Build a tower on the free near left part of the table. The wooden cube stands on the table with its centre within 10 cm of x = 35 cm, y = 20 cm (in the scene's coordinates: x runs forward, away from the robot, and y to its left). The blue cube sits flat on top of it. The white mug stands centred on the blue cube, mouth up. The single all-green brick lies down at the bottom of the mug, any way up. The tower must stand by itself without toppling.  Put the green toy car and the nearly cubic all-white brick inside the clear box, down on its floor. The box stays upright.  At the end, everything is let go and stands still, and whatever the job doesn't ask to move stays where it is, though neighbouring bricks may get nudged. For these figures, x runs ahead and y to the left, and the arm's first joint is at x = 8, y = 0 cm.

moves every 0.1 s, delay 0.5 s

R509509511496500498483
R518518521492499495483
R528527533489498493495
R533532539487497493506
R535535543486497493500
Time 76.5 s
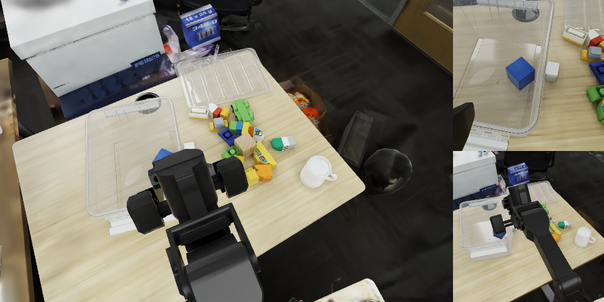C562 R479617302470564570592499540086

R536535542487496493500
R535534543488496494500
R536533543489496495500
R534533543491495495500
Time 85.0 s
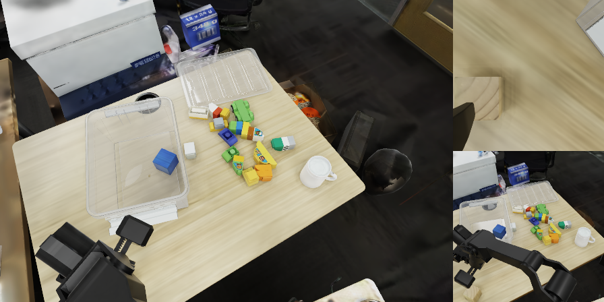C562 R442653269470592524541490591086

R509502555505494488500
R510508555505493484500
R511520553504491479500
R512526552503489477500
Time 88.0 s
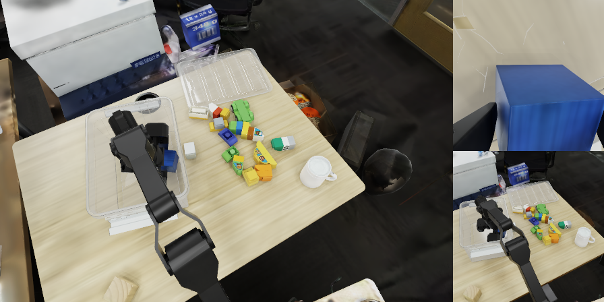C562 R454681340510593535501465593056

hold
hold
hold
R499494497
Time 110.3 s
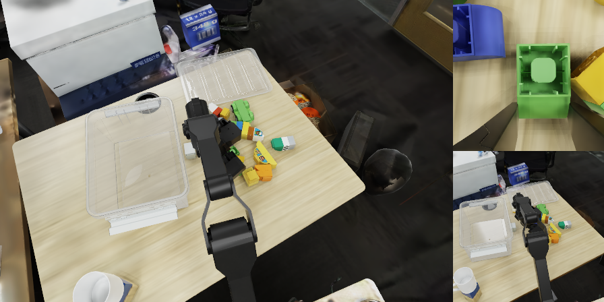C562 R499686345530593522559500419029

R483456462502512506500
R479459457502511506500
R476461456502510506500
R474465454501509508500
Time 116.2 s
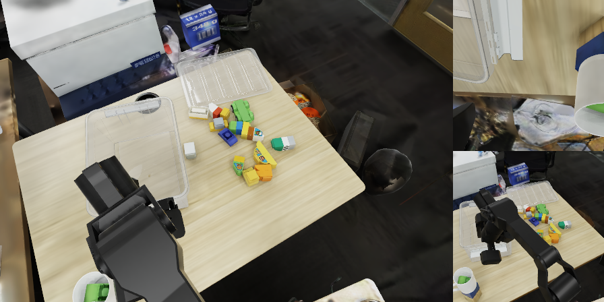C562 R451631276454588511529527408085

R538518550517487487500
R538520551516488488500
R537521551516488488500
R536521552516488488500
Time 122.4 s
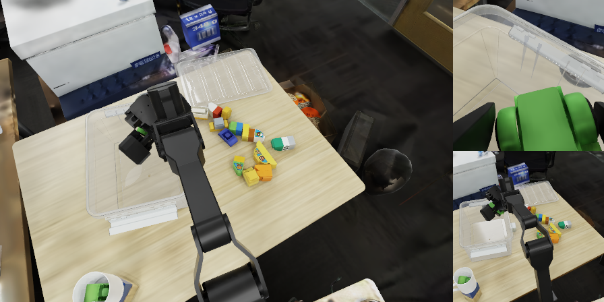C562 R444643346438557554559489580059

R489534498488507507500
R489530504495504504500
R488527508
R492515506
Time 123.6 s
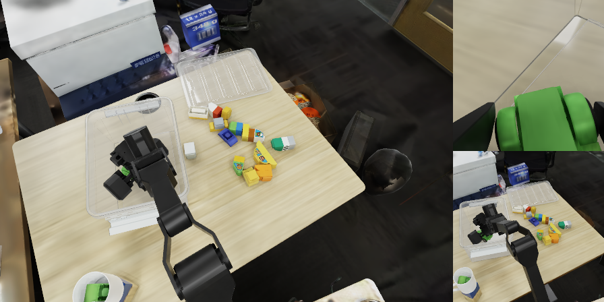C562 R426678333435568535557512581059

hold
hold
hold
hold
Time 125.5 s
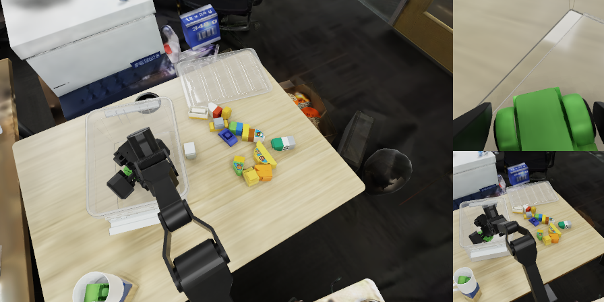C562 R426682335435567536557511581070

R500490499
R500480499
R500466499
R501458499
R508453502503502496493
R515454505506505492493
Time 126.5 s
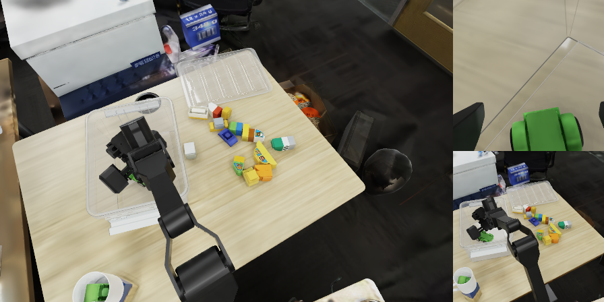C562 R426668335436567537557511581072

R547479513491534509500
R543485511490532511500
R539494509488531514500
R535497507488530516500
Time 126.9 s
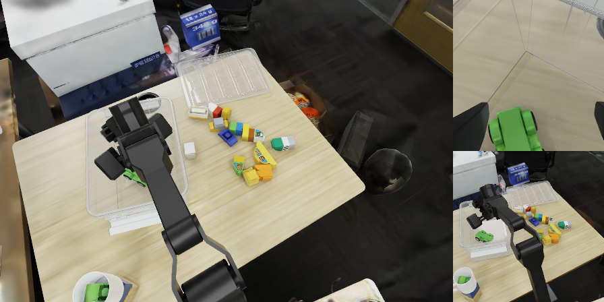C562 R437652340452572551572500569067

R531503506487528517500
R528506505486527518500
R525510504485526519500
R523513502484525519500
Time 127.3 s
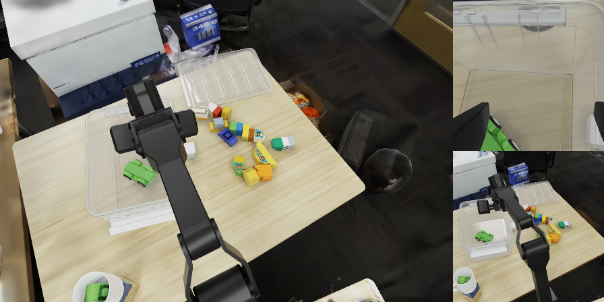C562 R455644346470574560594515529067

R520515502483524519500
R518516502482524519500
R515519500481523519500
R514521499480523519500
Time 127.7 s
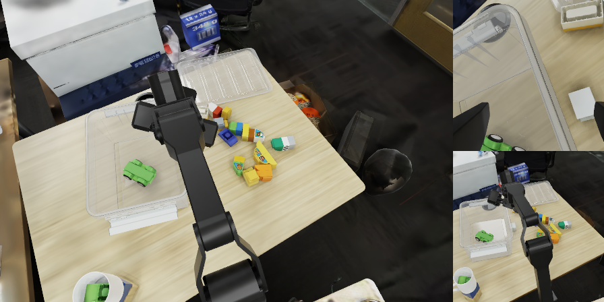C562 R467645348477579556592537485067

R511524498478522519500
R509526498477521518500
R504529498478519517500
R501530499479517515500
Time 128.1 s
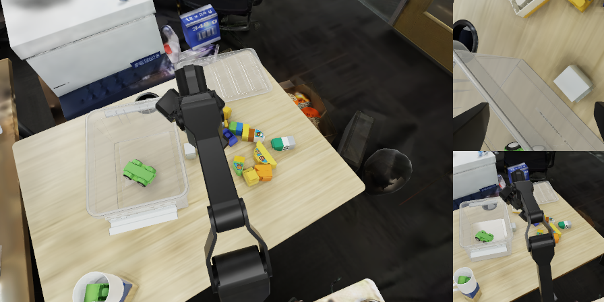C562 R475651349474586544569548446067

R494529501486511510500
R490526503493505506500
R493515502498501502500
R498505501
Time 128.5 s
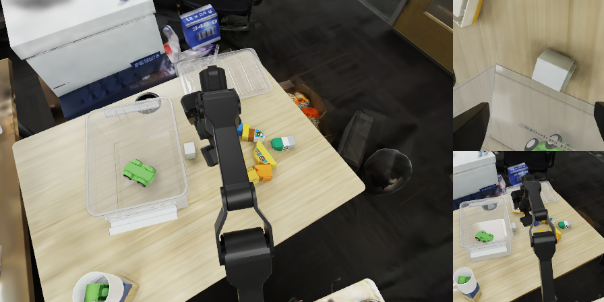C562 R479660348465590527535539415067

hold
hold
hold
hold
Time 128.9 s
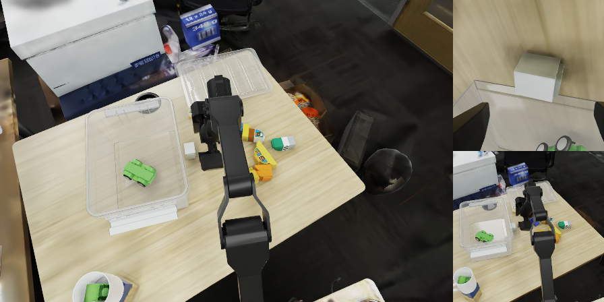C562 R477671348458589517519527406067

R494511503500500501500
R487523506499500502500
R486527506
R487524505500500501500
R491518504
R492515504
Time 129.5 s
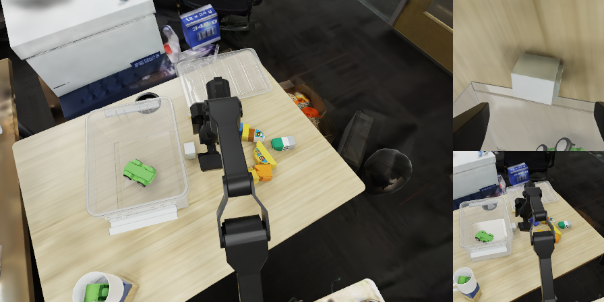C562 R476672348457589517519527406067

R496509502500500500469
R498504501500500500469
R500500500500500500483
R500500500500500500493
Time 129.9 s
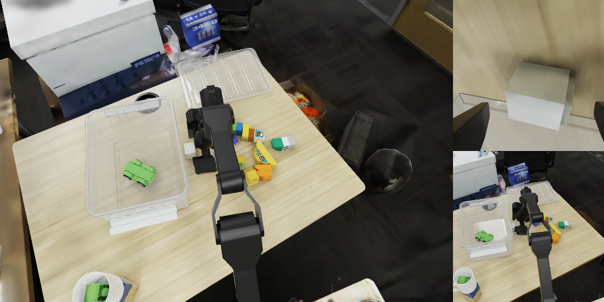C562 R471682350456588517518527405067

R500500500500500500493
R500500500500500500493
hold
hold
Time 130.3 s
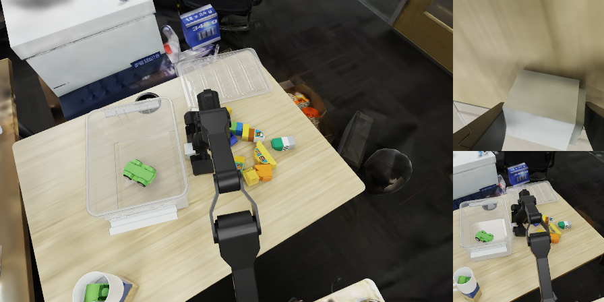C562 R470685350456588517518527406044

R503486498500500500506
R506472495
R513460499505498495500
R517456503511497489500
R518449507517501481500
R516444509520506477500
R504440510521515482500
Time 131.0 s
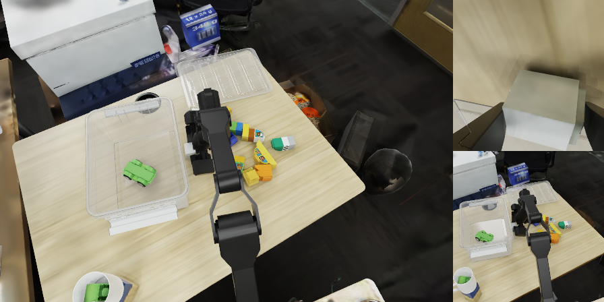C562 R471682350456588516518526405044

R495440509522521489500
R478451505518524503500
R467462502514523513500
R455483498506520523500
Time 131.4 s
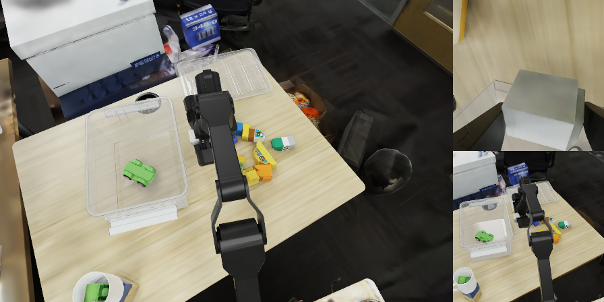C562 R477663352472591531525538411044

R448498495500518526500
R445516492494516526500
R446528491490514525500
R449537492488511523500
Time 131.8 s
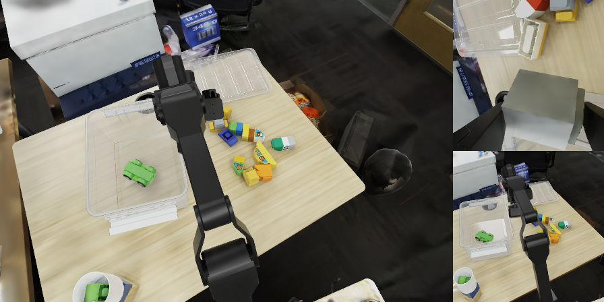C562 R472642356493580559507560420044

R453539494488510522500
R461539497489506519500
R469539499490502517500
R477540503492499514500
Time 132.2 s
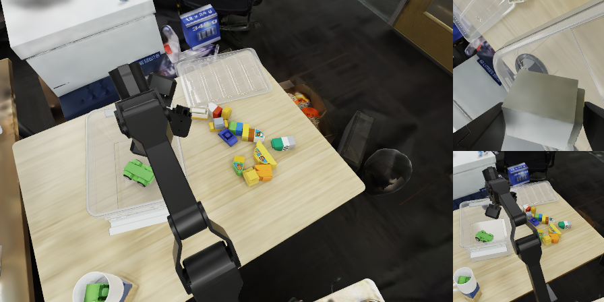C562 R452643354484578561466554423044

R482541506494498511500
R487537508497499506500
R491533508
R496518505
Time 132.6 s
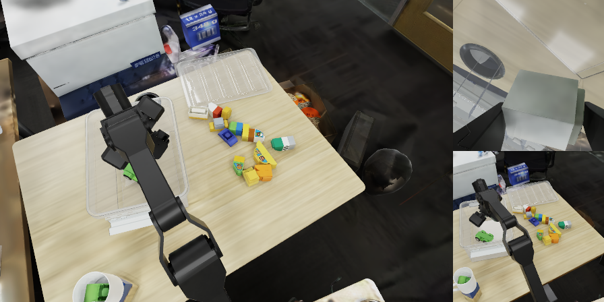C562 R435658351470581551444529422044

R499506502
hold
hold
hold
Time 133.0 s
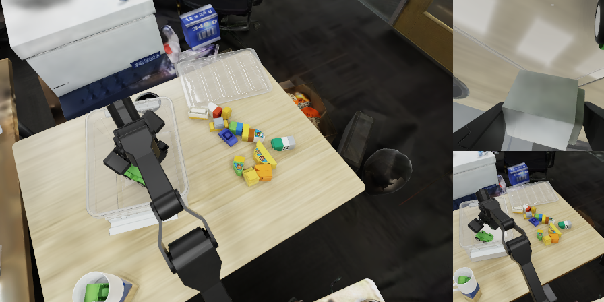C562 R428674352459580545442516420044

hold
R499506502
R498512504
R497514504
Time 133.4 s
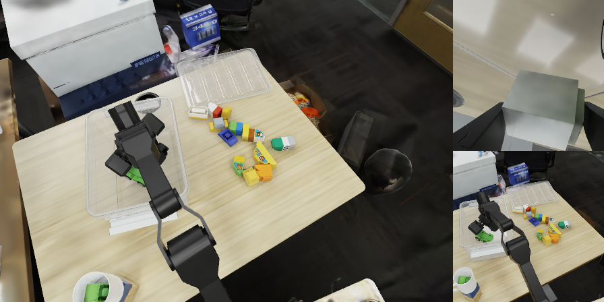C562 R427677353459580545443516420044

R497513503
R498506502500500500515
R499503501500500500515
R500500500500500500509
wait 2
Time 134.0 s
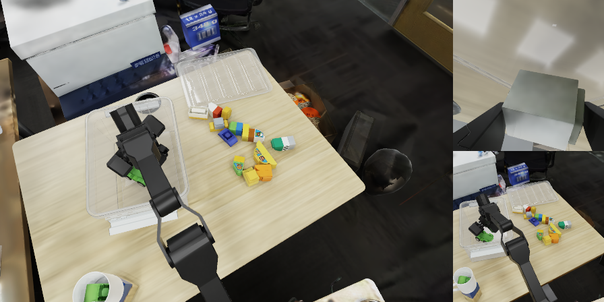C562 R427681354459580545443516420044

hold
R502492497
R504482495
R507471492
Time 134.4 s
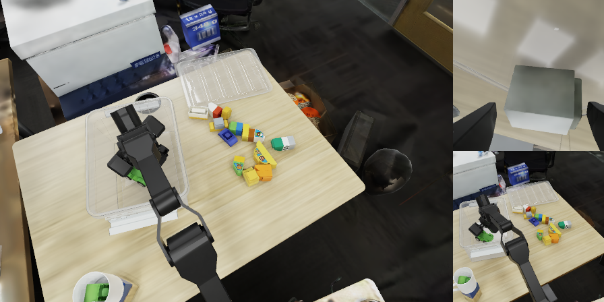C562 R427682354459580545442516420058

R508465490
R510463485500502499500
R511462482500503497500
R516463474499504496500
R520462468499505496500
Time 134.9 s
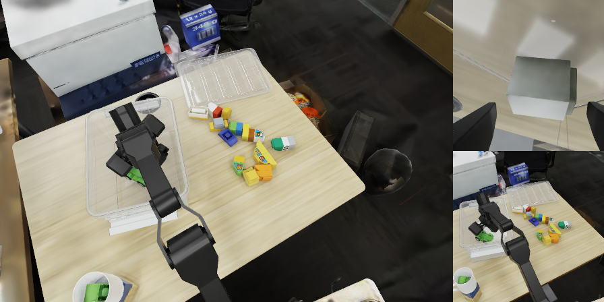C562 R427678353459580545442516420058

R524465463500503496500
R527466461501501495500
R529468459502500496500
R530469458502499497500
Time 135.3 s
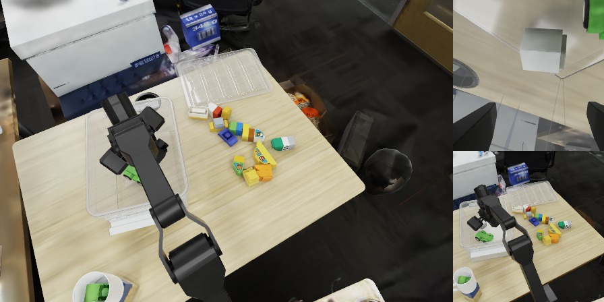C562 R432662347463581546441518421058

R529469457503497498500
R530470458504497498500
R530470459505497498500
R529470459505497499500
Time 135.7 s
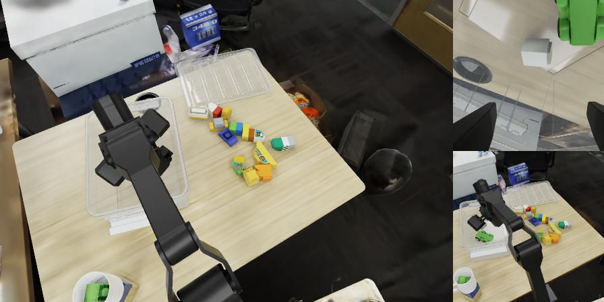C562 R442647333469582548439521424058

R524475467505497499500
R519481474504498500500
R510490487
R503497495
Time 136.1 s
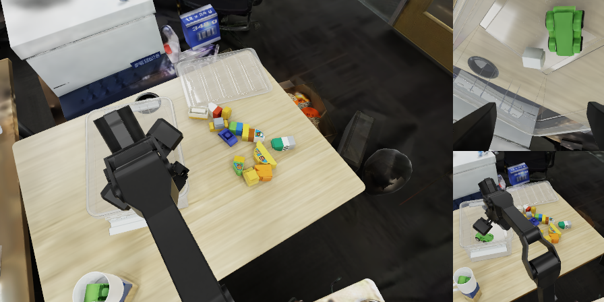C562 R453634317469581551442527423058

hold
hold
hold
hold
